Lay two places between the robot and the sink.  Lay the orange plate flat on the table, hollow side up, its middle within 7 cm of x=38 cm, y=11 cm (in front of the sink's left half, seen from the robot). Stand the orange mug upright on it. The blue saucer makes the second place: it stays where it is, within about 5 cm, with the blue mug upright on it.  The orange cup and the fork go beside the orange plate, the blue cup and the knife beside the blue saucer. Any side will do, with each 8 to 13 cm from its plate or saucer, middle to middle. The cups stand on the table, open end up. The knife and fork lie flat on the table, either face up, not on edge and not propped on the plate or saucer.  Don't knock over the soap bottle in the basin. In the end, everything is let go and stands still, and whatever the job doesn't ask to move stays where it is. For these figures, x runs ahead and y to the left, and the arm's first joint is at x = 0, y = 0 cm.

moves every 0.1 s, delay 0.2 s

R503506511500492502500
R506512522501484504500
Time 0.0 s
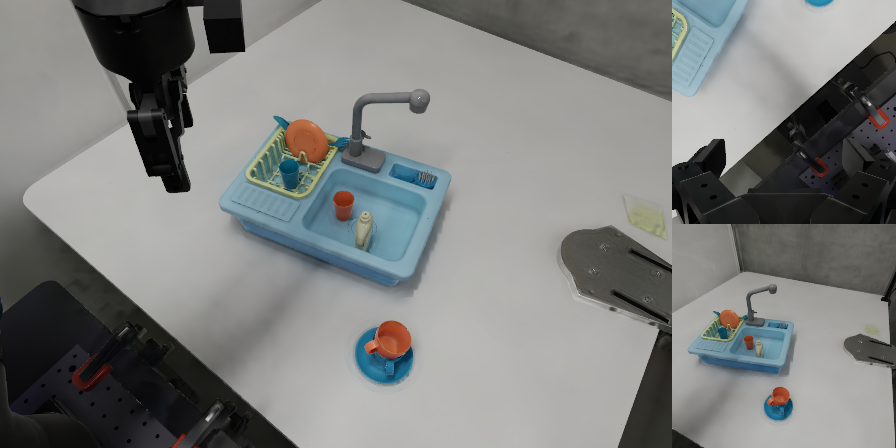C554 R460580331496600498518499402085

R510523542502471508500
R513529553502463510500
R515535562502456512500
R515536563502455512500
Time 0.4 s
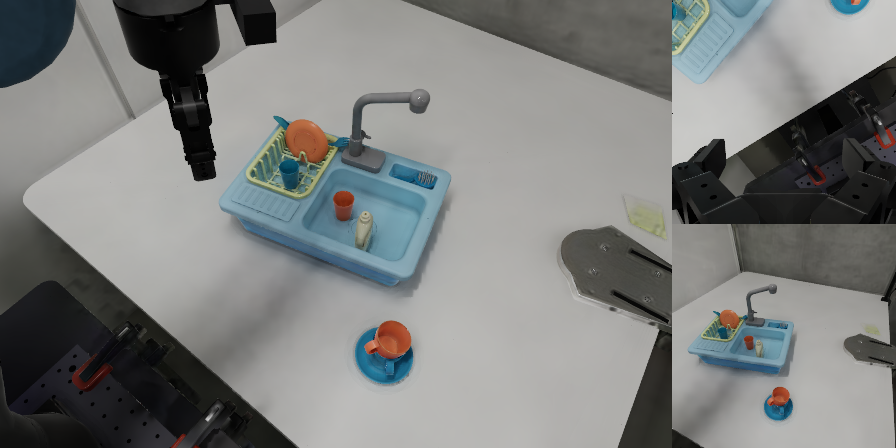C554 R463586343489599498546503411085

R515536563503455513500
R515536564503455512500
R516536563503455512500
R515536563502455512500
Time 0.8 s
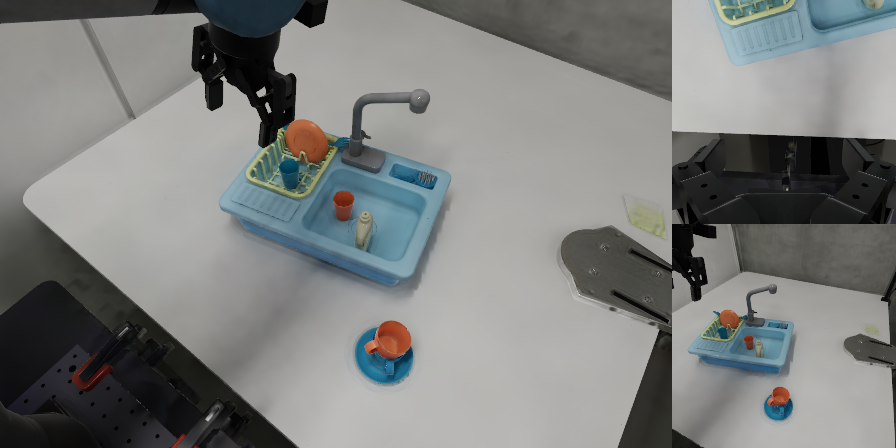C554 R469599366477597491585516450085

R516536562502455513500
R515536562502455512500
R516537562502455512500
R515537562502455512500
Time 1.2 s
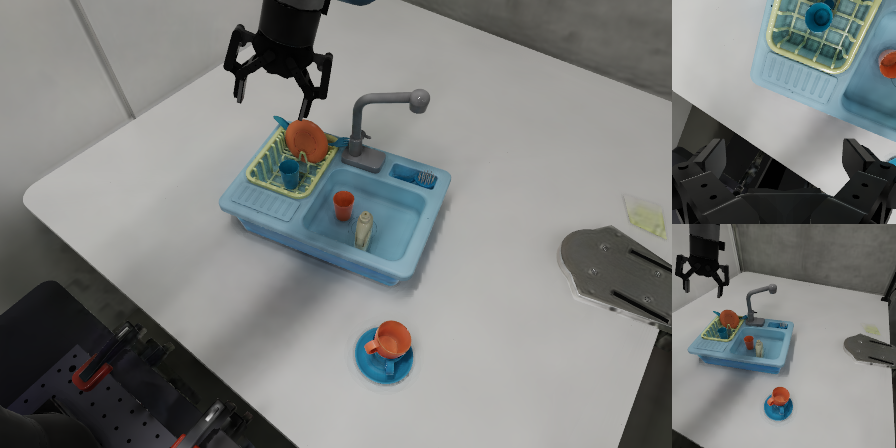C554 R476613392471593477594532511085

R516537563502455513500
R516537562502455512500
R516535559502457512500
R514534556502459511500
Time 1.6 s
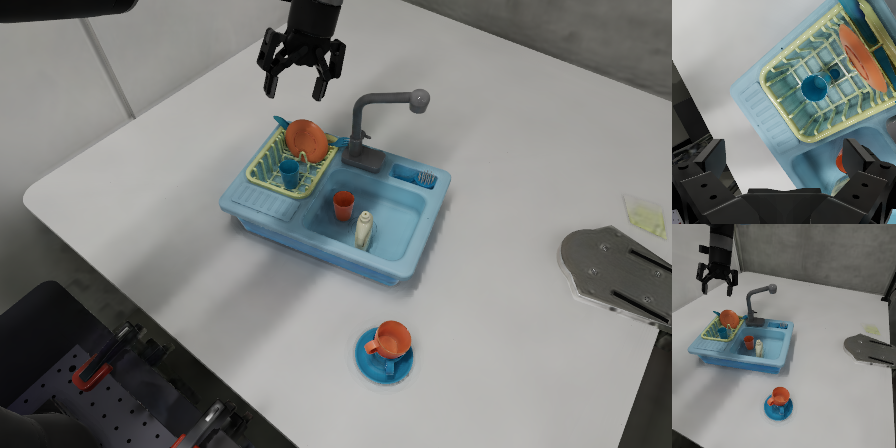C554 R482625415474590464568543559085

R510526542501469509500
R507520529500478506500
R502510512500490503500
R500506505500496501500
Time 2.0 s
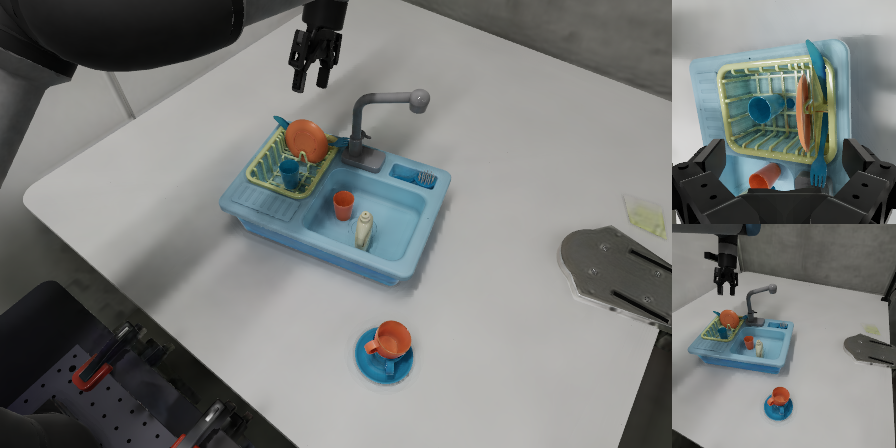C554 R486633429480588458539547579085

R498503499
R499501499
R498501499
R498501499
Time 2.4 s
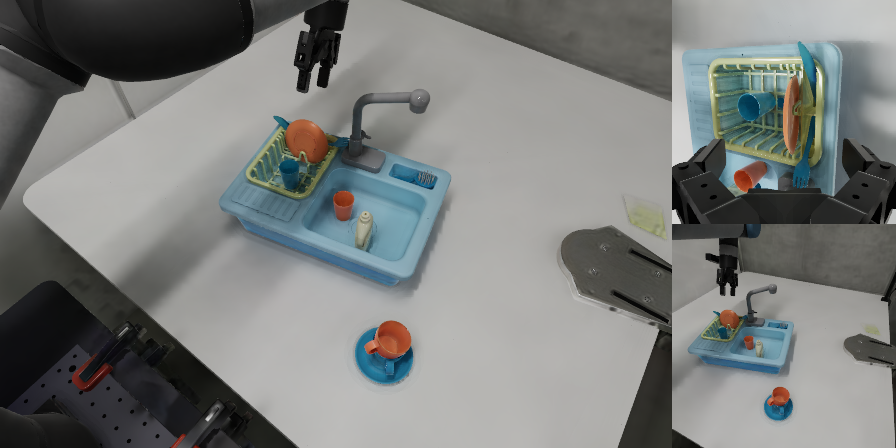C554 R486634430480588457536547580085

hold
hold
hold
R499511495495500502460
R498521491491500504460
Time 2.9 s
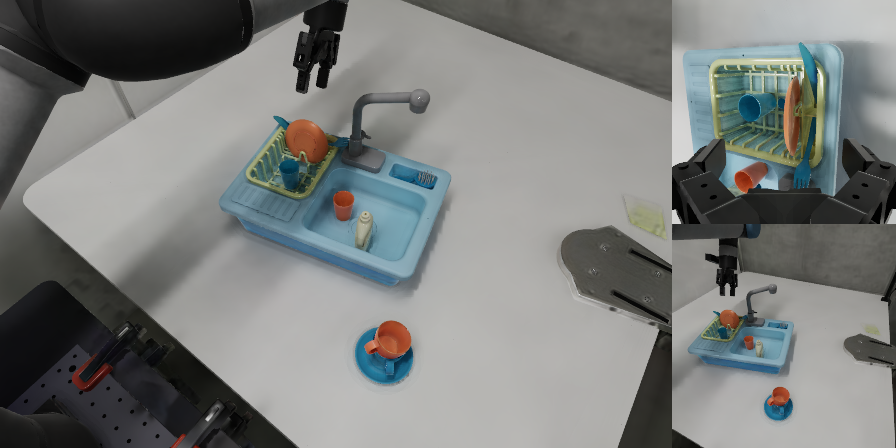C554 R486635430480588456536548580084

R497528488490499505460
R496529488491499504468
R497524489495500502482
R497519491497500501493
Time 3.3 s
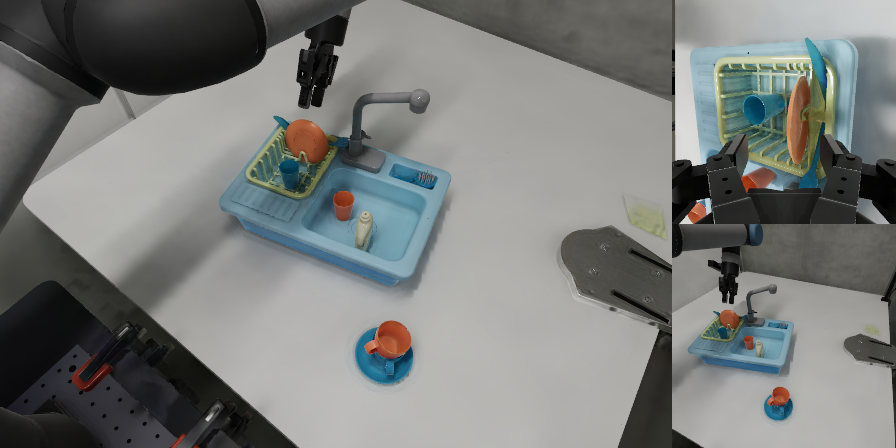C554 R485642427477582448533557575043

R497514493
R498511494
R499506497501500500464
R500501499501500500464
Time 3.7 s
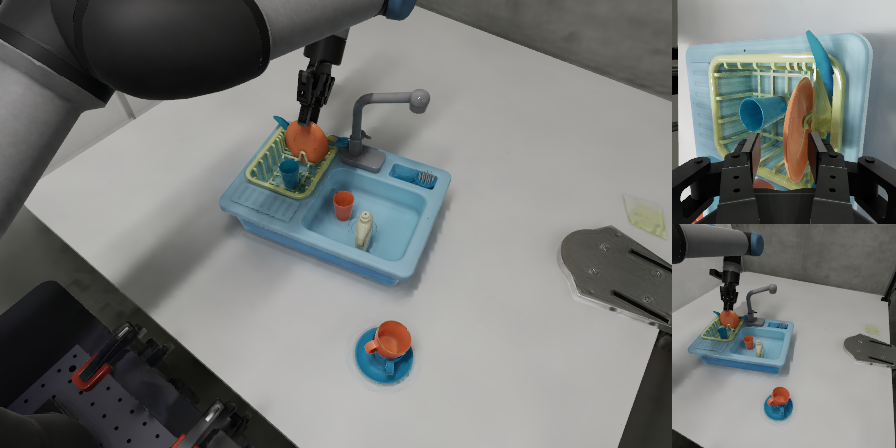C554 R483649423476580445532560573036

R501497501501500500465
R502496500500500500480
R502496501500500499495
R502497501
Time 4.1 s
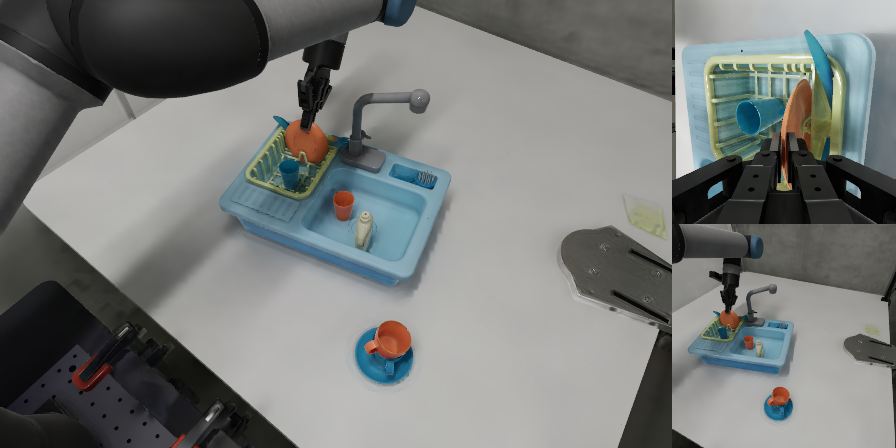C554 R483649423476580446532560574004

hold
hold
hold
R501488500
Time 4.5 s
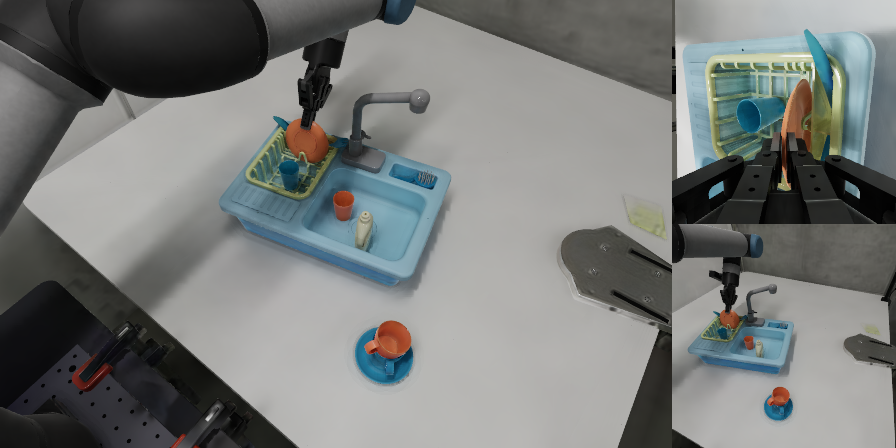C554 R484649423476580445533559574004

R501478500
R500463500501501500496
R501456501501501499496
R490455487506508488496
R479460473511515478496
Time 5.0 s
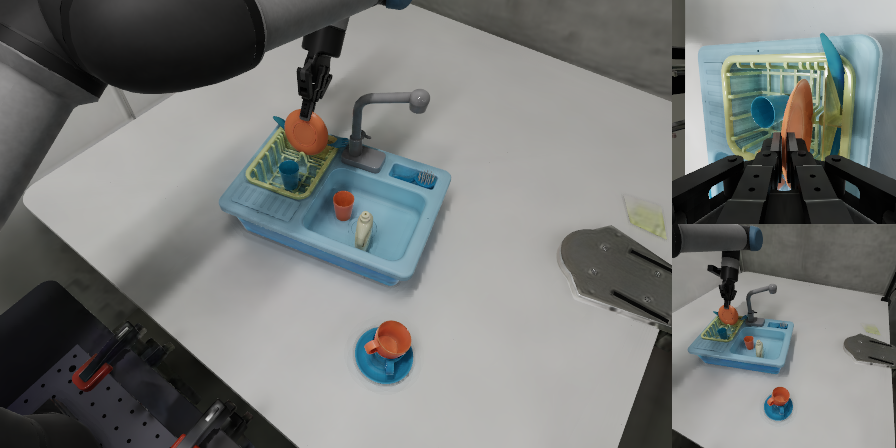C554 R483639423476581446533559574004

R463479453516521468496
R458492448518522466497
R453505442518523464497
R454506442518524464497
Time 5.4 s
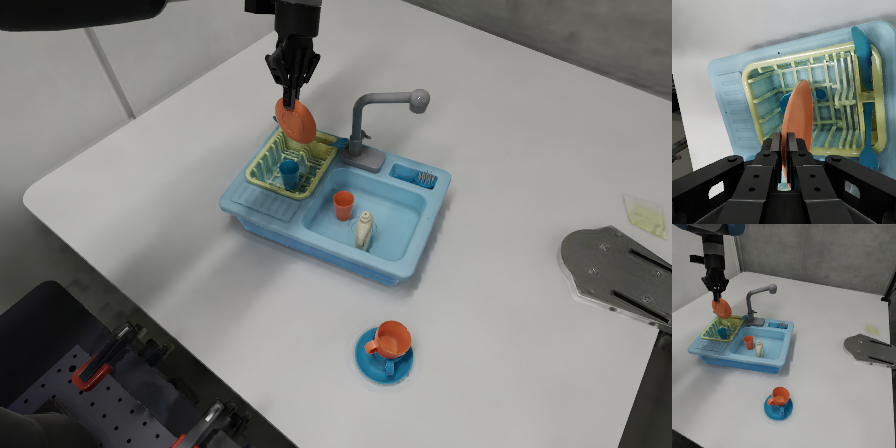C554 R471630407500594467568524569004

R454508442517524465497
R454508441517523465497
R454511442517523465497
R455513442518523464497
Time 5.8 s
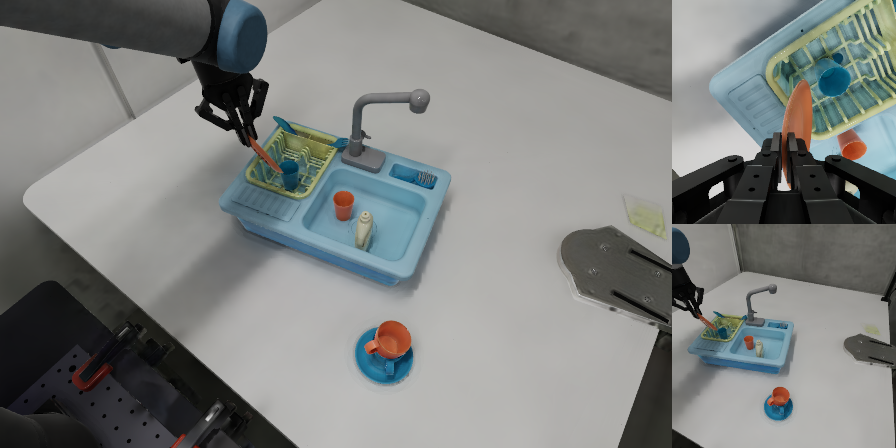C554 R454633386535592483586476545004

R458524445518523465497
R460532448517523466497
R467549458515520470497
R474559466513518473497
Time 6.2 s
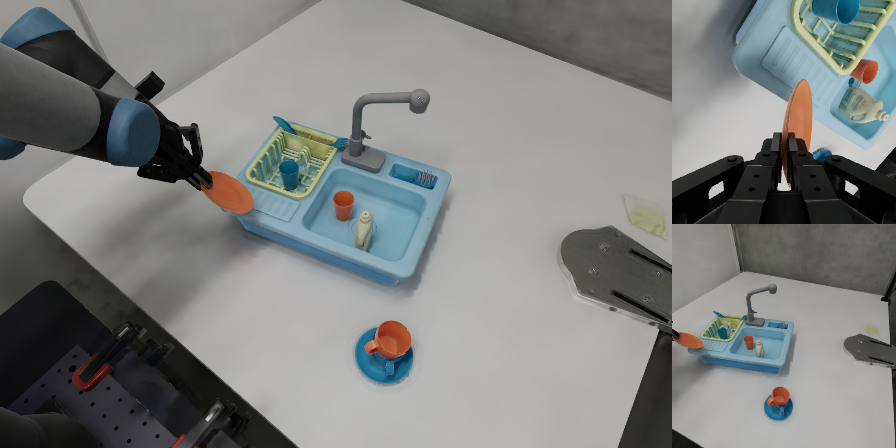C554 R440642366568572486574433511004

R485568479510513480497
R491567487507511484497
R497552495504506491496
R498536498503504494496
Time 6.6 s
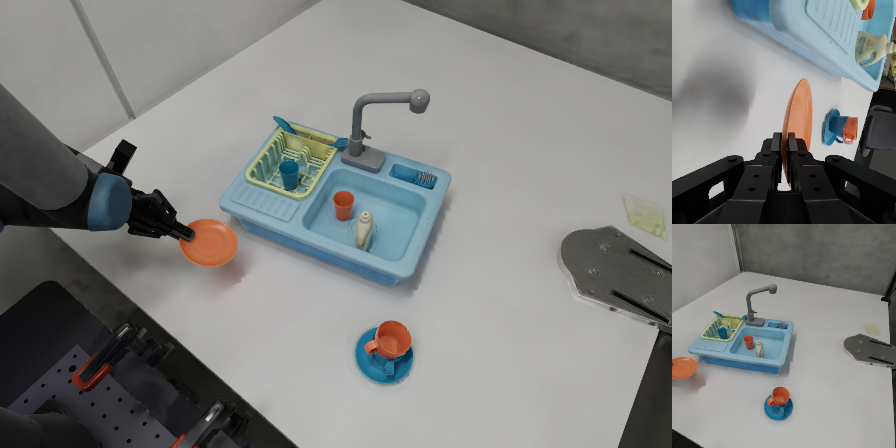C554 R434665359581556482555417491004

R500516500
R500508500
hold
hold
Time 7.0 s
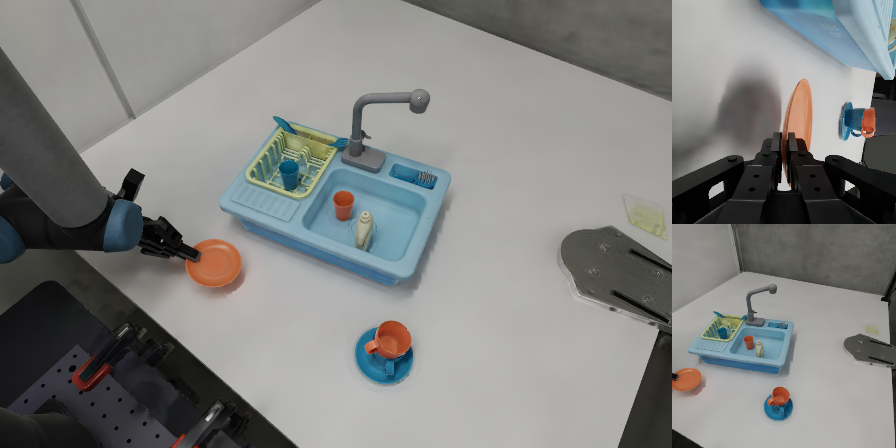C554 R434671359583553481552415488004

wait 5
R500508500
R500516500
R500519500
R500515500
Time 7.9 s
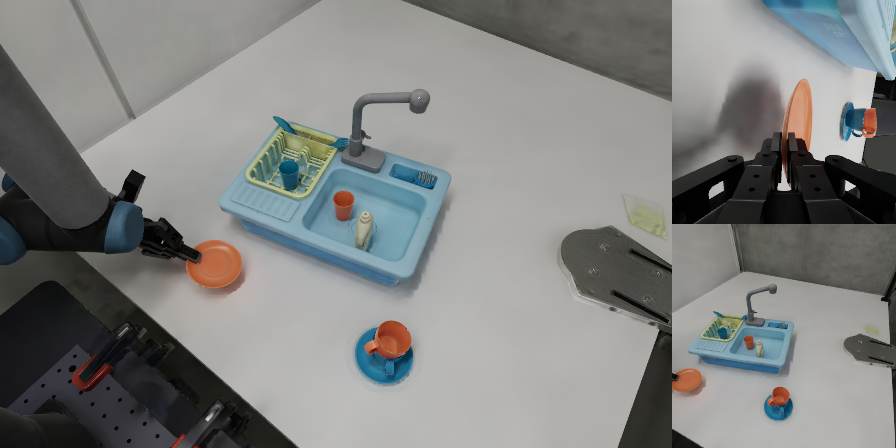C554 R434675359583553481552415488004

R500510500
R500509501
R500505501
R500502501
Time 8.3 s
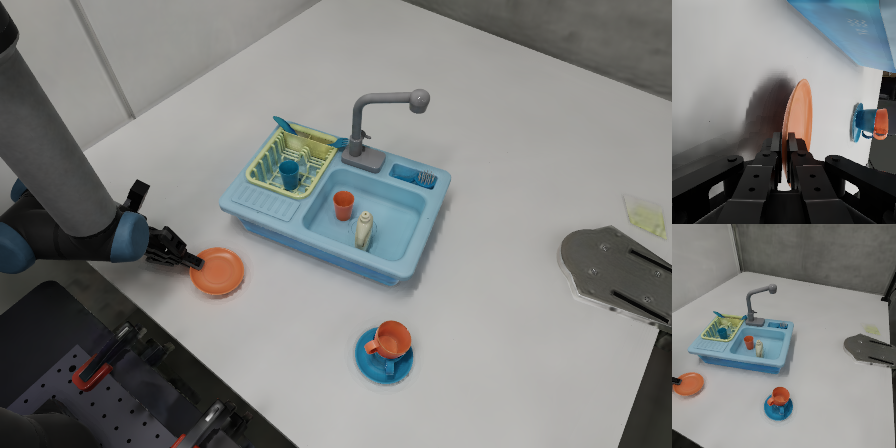C554 R434679358583553481552415488004

R500499500500500500514
R500499500500500500509
R500499500500500500509
hold
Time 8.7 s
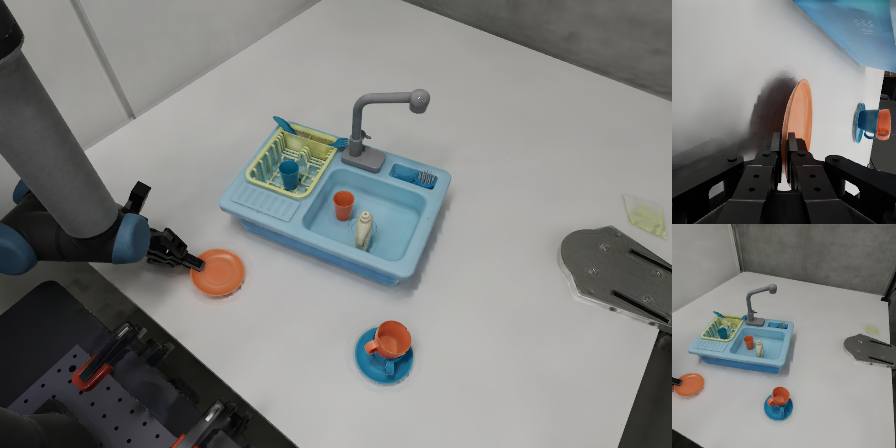C554 R434679358583553481552415488014

hold
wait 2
R492499502
R485498504
R479496506
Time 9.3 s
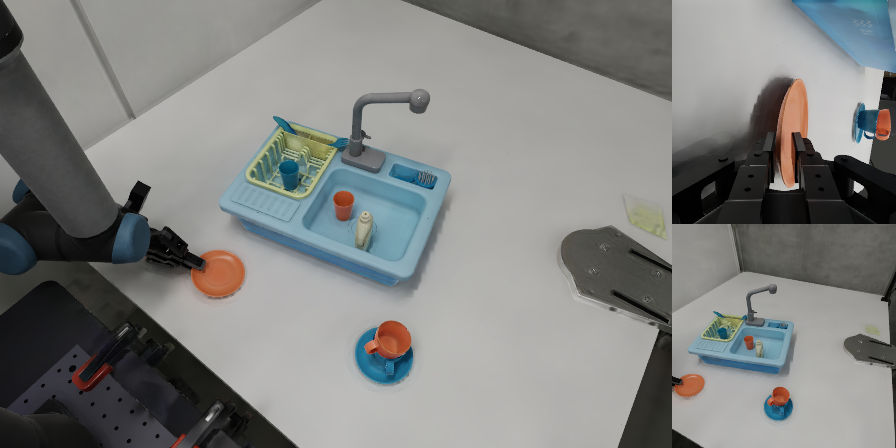C554 R434679358583553481552415488013

R478495506
R482481505
R487468503
R518469492503504508500
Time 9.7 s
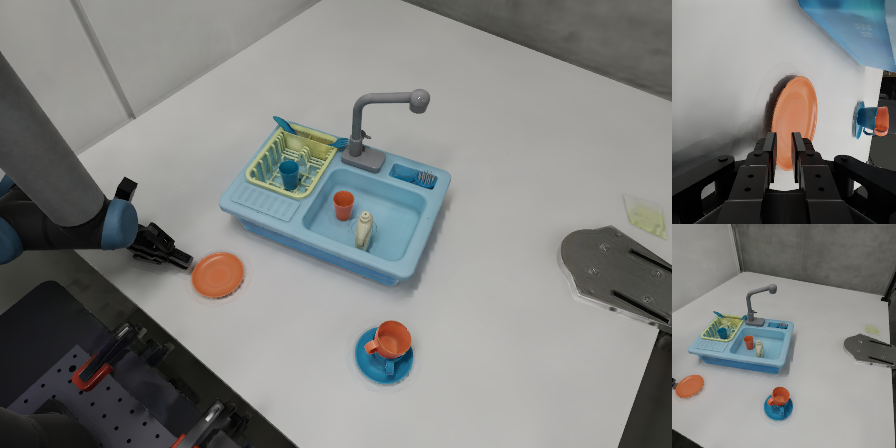C554 R426676360583553481552415489013

R545482482505508516500
R567493473506511521500
R568494474506511521500
R568495473506511520500
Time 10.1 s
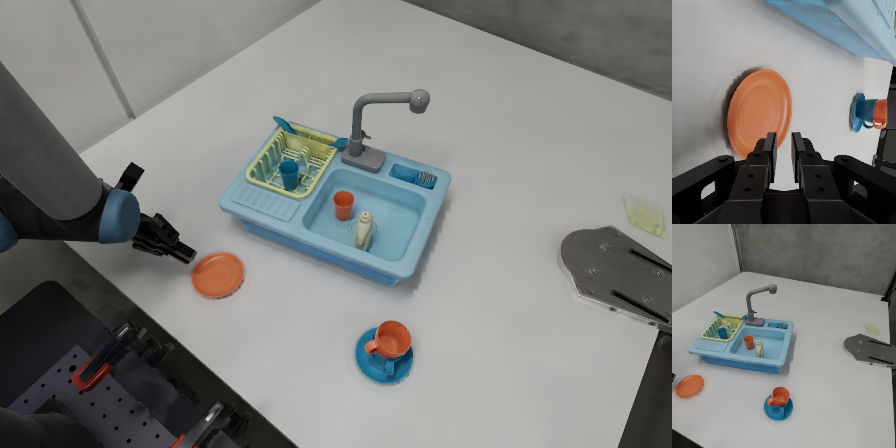C554 R441668354569568477565427478013

R567494473506511521500
R567495473506511521540
R568494473506511521540
R568494473507511520540
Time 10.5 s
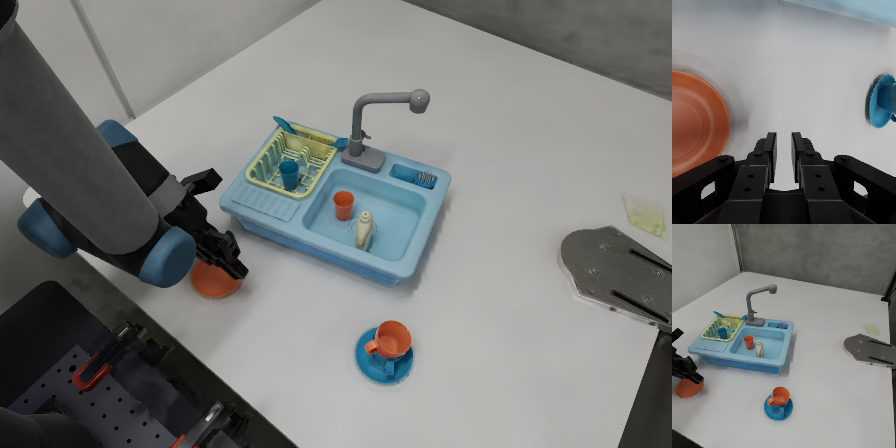C554 R466666344545585474577448464020

R568493473507512520540
R568494474507512521540
R568493475506511521529
R568493475506511521517
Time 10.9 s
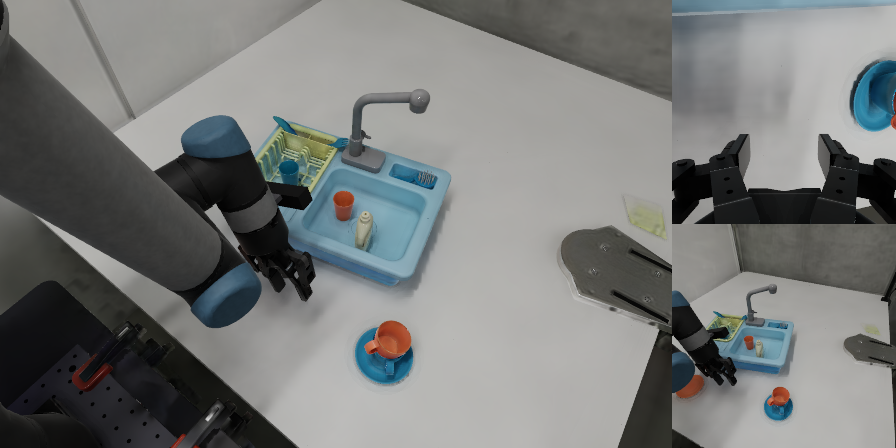C554 R490664335517596477581473449069

R568493474506511520505
R565494475506511519500
R561495477506510518500
R545496483505507513500
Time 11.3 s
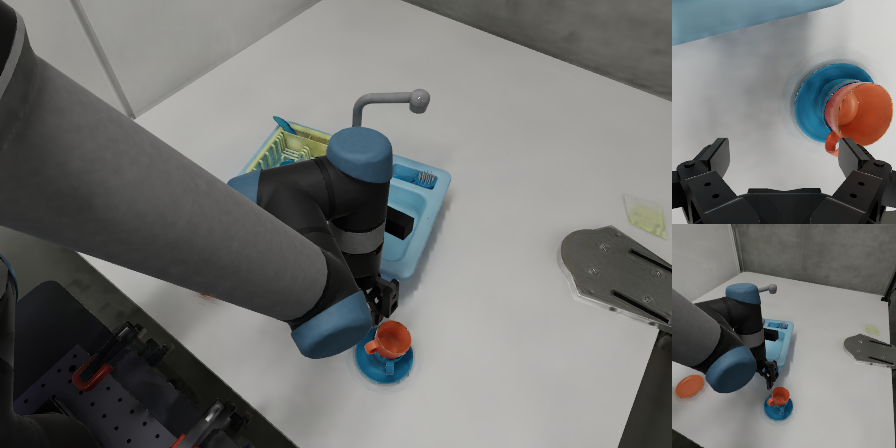C554 R514661325490598483577497437080

R532498488503505509500
R513500495501502504500
R506501498
R500502500
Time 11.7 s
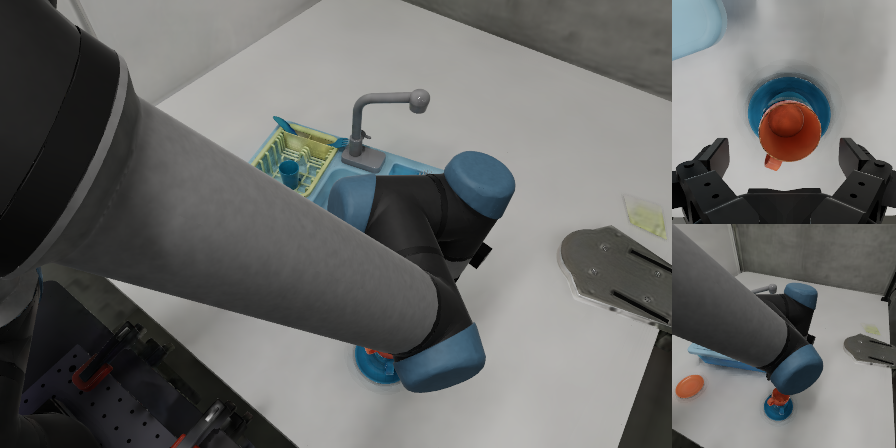C554 R525660321479597487573507432080

R500502501
R500502501
hold
hold
hold
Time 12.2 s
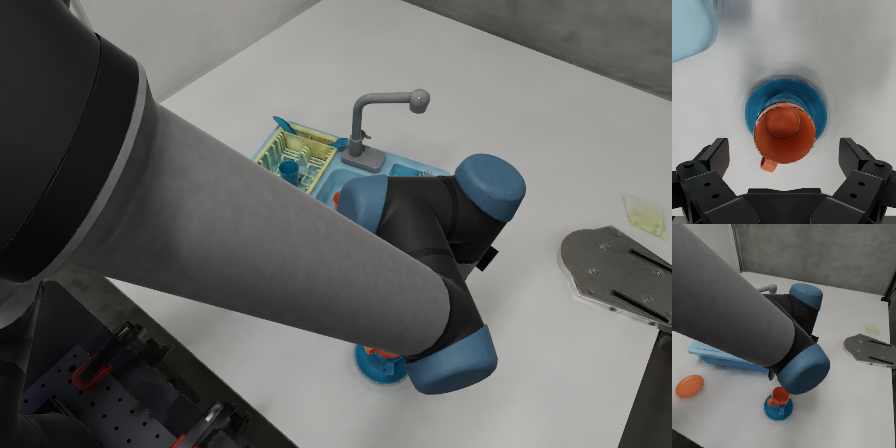C554 R525660322479597488573507432080

hold
R498509497502502501500
R495518495503503501500
R494522495503503501500
R494520497
R495517498
R495516498
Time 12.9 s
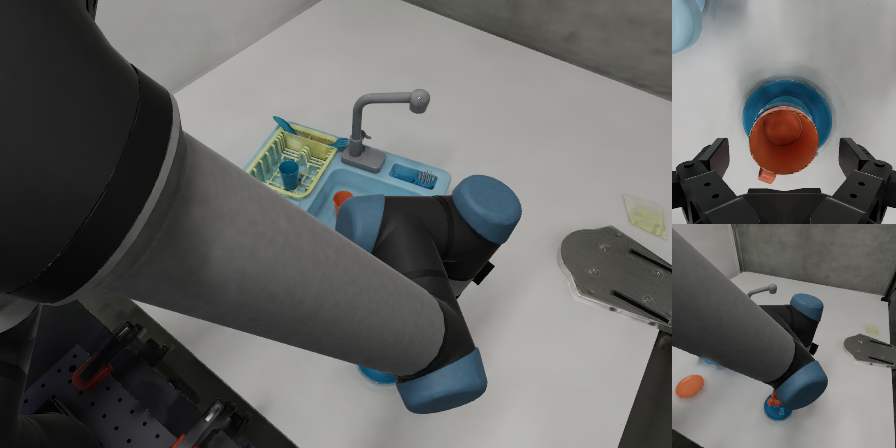C554 R523667320478597491571510430080

R497509498499500501460
R498504499499500501460
R499499499500500501460
R499498500500500500460
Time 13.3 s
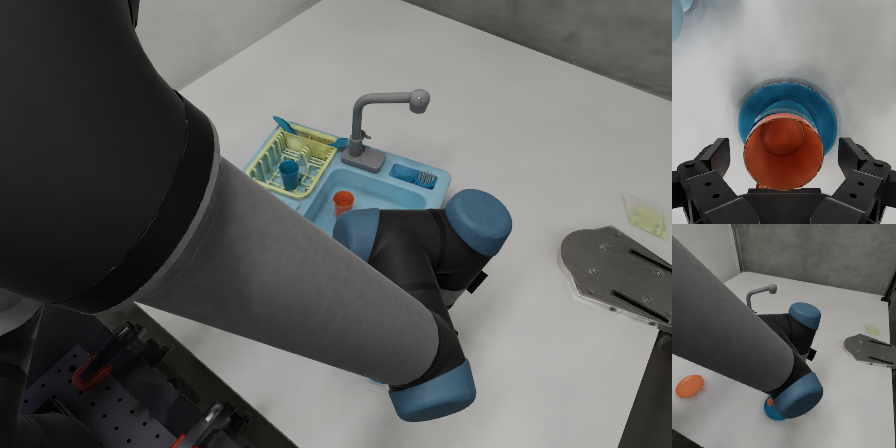C554 R522670320477597490571510430064

R499498499500500500460
R499498500500500500460
R499498500500500500460
R499498500
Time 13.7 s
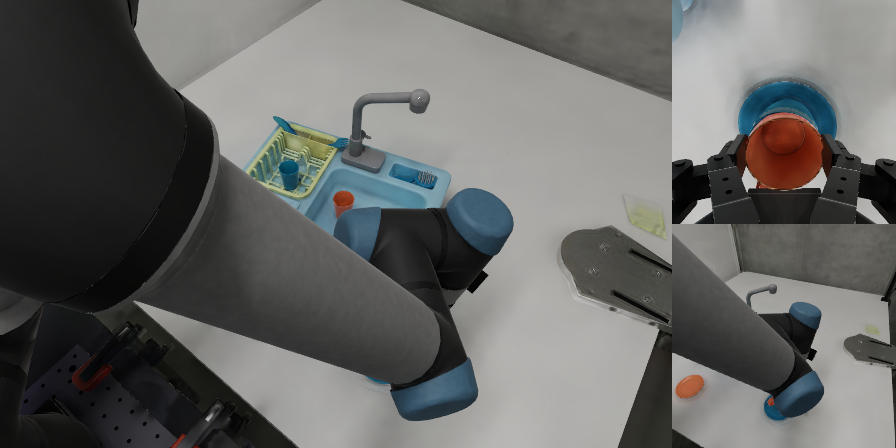C554 R522670320477597491571510430052

hold
hold
hold
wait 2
R501493500
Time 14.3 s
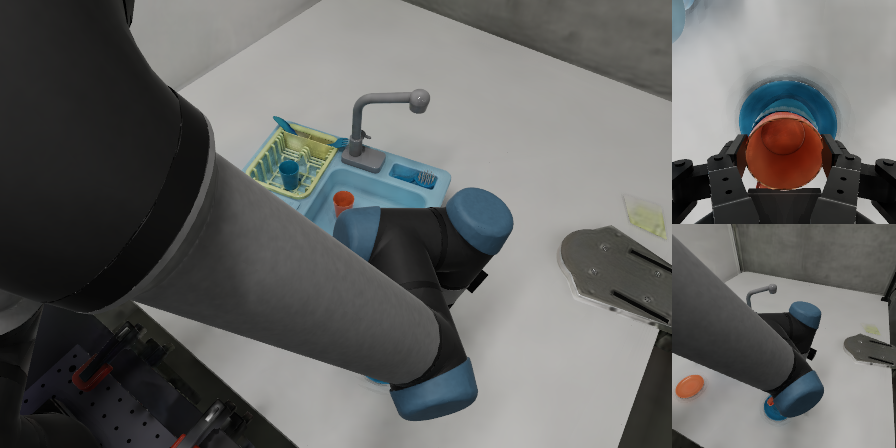C554 R522669320477597491571510430052

R502486501
R502472501
R501463501
R501465500
R502473500
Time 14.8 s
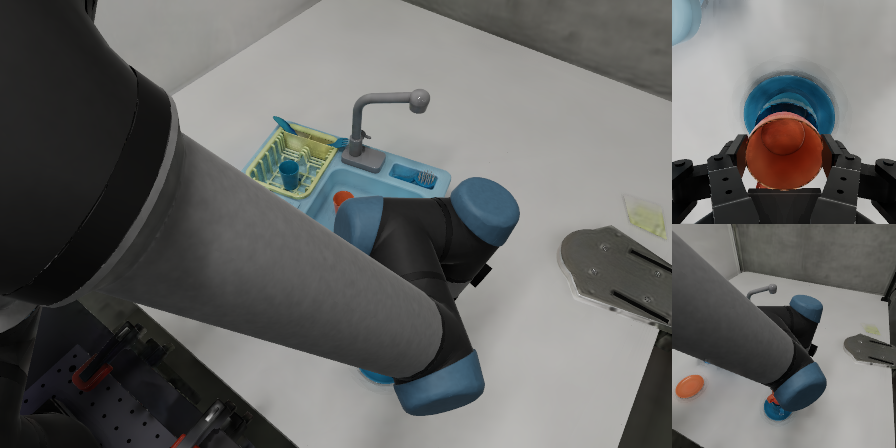C554 R522661320477597491571510430052

R502487501
R502493501
hold
hold
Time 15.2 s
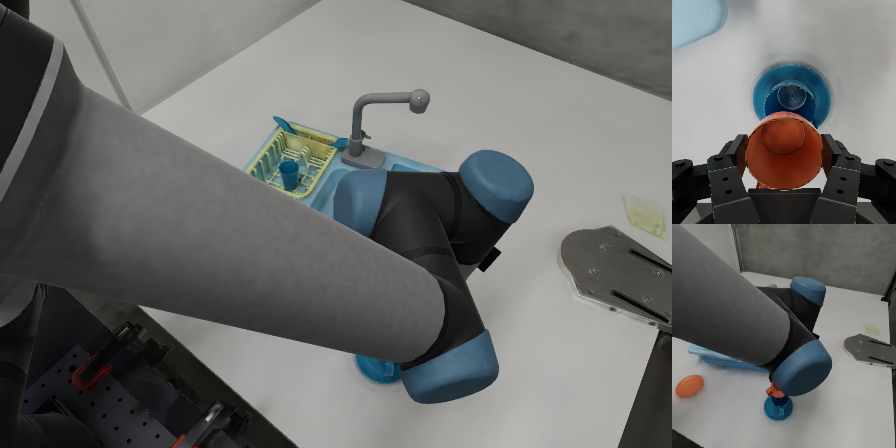C554 R522655320477597491571510430052

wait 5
R489502505501496499490
R478503510502492499490
R457505520503485498490
R445506525504481497490
R434508530504478496490
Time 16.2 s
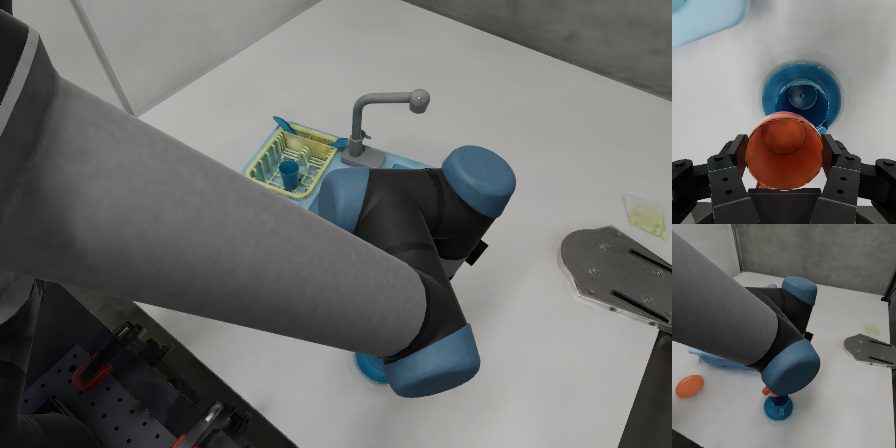C554 R513656324480598491579510439052

R433508531505477496490
R432508532505477496490
R431508531505477496490
R431508531505477496490
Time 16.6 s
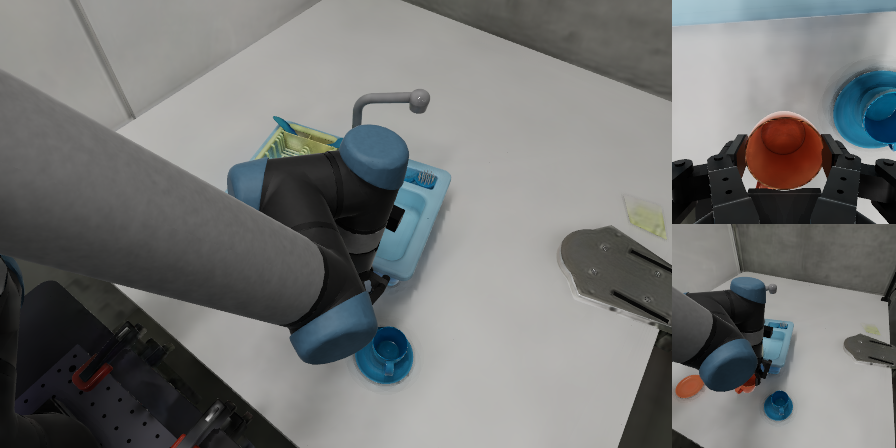C554 R492658334487599492592509461052

R431508531505477496490
R432508531505477496490
R432508530504477496490
R435508529504478497490
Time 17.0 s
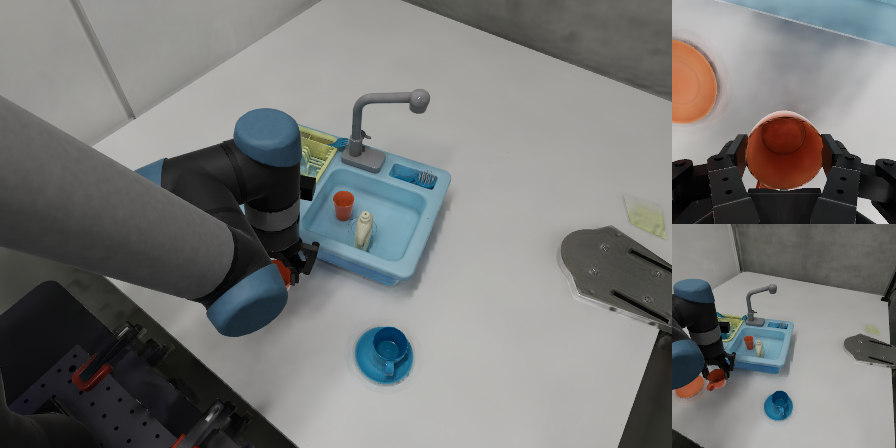C554 R465661347495600496600505493052

R438508527504479497490
R454507519503484498490
R467505512502489498490
R485503505501495500490
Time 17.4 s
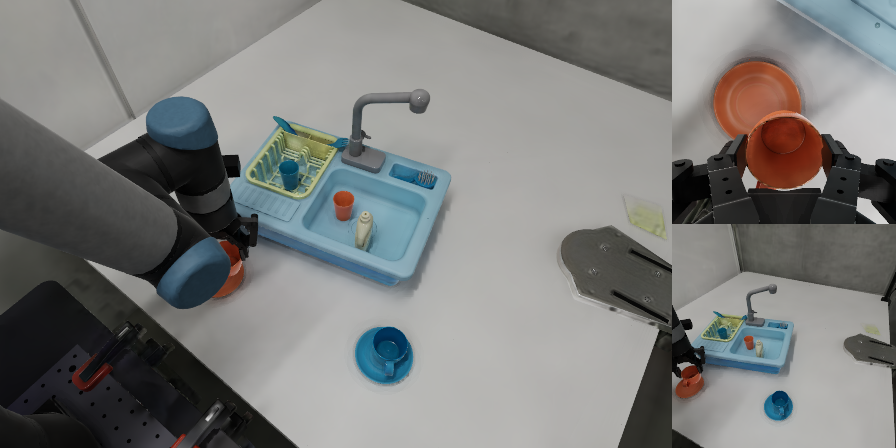C554 R446663356499600499599501516052

R492502501
R498502498
R498502498
R499502498
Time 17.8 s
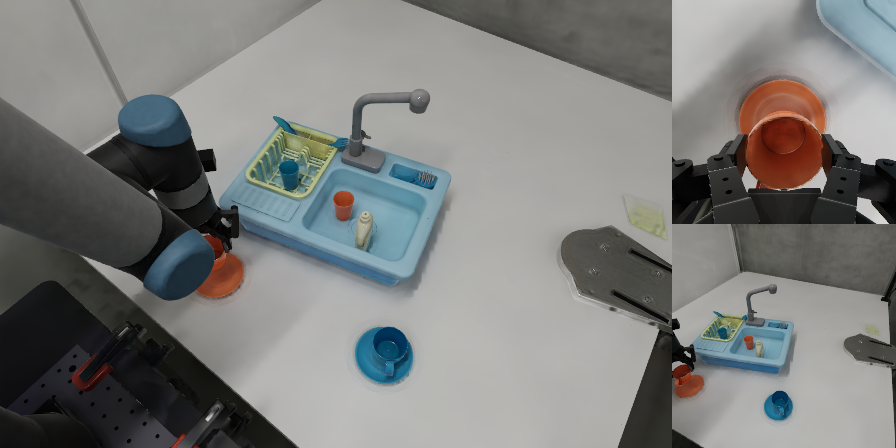C554 R443663357500600501598500520052

R499502498
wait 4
R500511499
R500523498
R500527497
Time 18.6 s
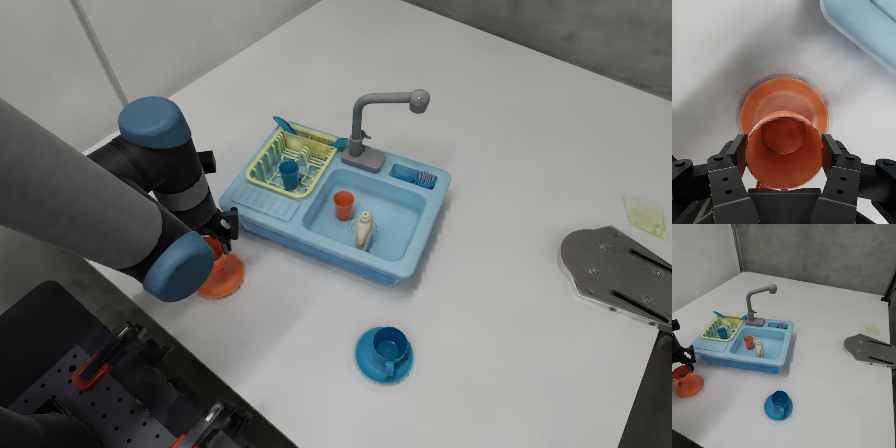C554 R442664357500600500598500520052

R501522498
R501514499
R500512499
R500506500
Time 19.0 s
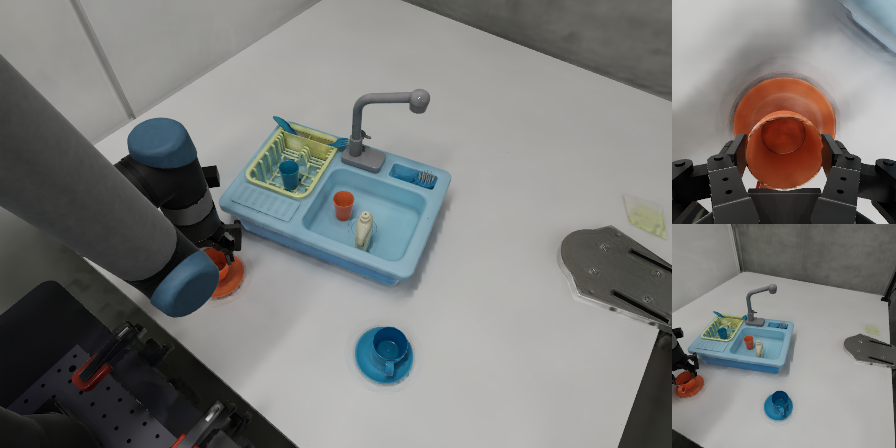C554 R443673356499600500598500520052

R500503500
R501500500500500500526
R501499500500500499526
R501499501500500499526
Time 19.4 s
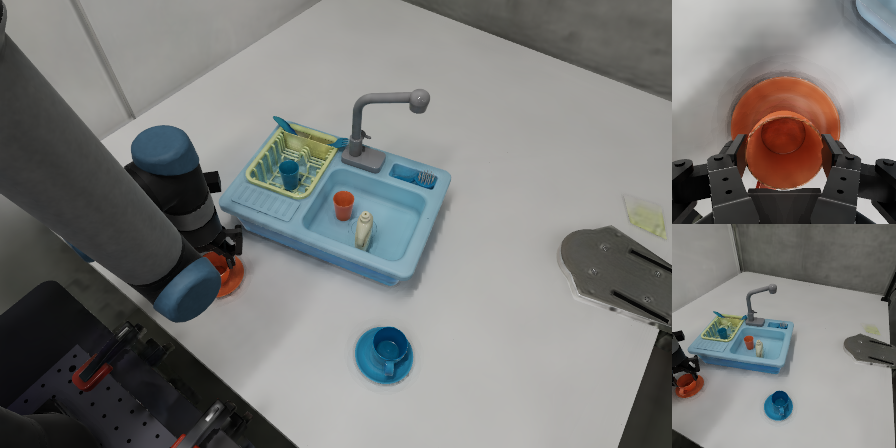C554 R442675356499600500598501520052

R500499501500500500520
R500500501500500500507
hold
hold
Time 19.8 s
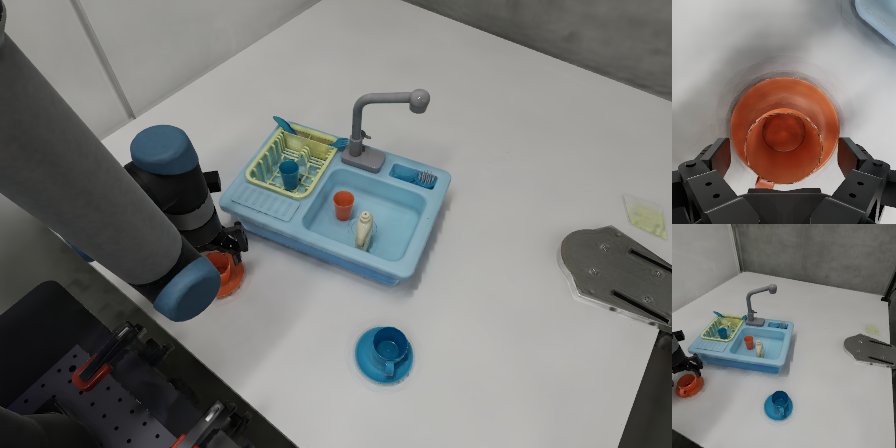C554 R442675356500600500598500520078

hold
hold
R500488500
R500476500
R505457502500495500500
